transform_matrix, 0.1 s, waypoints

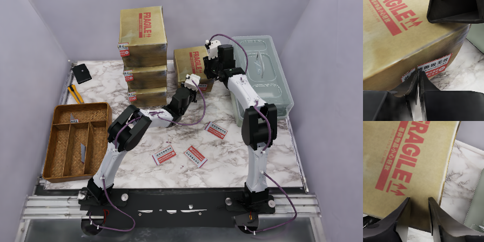R 577 -123 145, 74 38 -55, 47 -88 2, 25. L 513 -66 93, 91 -40 -11, -40 -92 -1, 0. Camera -133 -19 982, 46 1 -89, 4 -100 1
right matrix: 0.482 0.470 0.739 0.577 0.273 -0.882 0.384 -0.123 0.833 0.017 -0.554 0.145; gripper: 0.025
left matrix: 0.096 -0.400 0.911 0.513 -0.049 -0.916 -0.397 -0.066 0.994 -0.006 -0.107 0.093; gripper: 0.000

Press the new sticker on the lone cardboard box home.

right matrix: 0.506 0.475 0.719 0.574 0.281 -0.880 0.383 -0.123 0.815 0.008 -0.579 0.133; gripper: 0.026
left matrix: 0.129 -0.400 0.907 0.496 -0.067 -0.916 -0.394 -0.086 0.989 -0.010 -0.145 0.080
